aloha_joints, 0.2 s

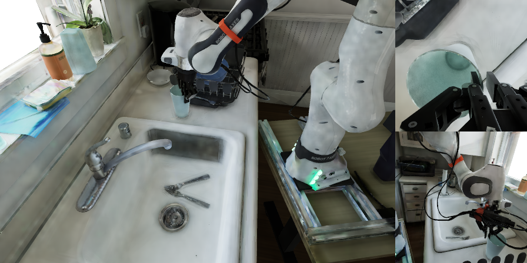R joints -6 0 -28 -141 -9 148 -48, 413 -294 112, 5 -14 -99, -38 91 -15, 16. Camera 459 479 660, -9 -72 -69, -99 12 0
[-0.105, -0.005, -0.491, -2.462, -0.160, 2.586, -0.840, 0.18]

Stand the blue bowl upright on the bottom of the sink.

[-0.103, -0.017, -0.492, -2.457, -0.171, 2.568, -0.831, 0.51]
